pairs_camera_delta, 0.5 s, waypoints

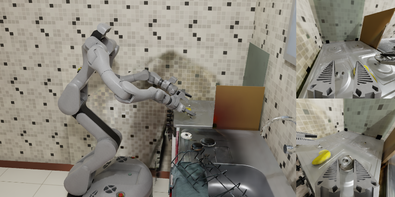R 306 103 1991, 70 36 61, 54 28 -79, 59. L 319 -3 2191, 84 50 -19, -38 32 -87, 84. Base. Camera 825, 0 -94 -34

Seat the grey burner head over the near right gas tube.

R: position x=+0 y=+5 z=+0 rotation rx=-0.1 ry=+0.1 rz=+0.0 grip=-5 | L: position x=+0 y=+0 z=+0 rotation rx=+0.1 ry=+0.0 rz=+0.0 grip=+1 | base forward=+0 left=+0 turn_left=+0.0
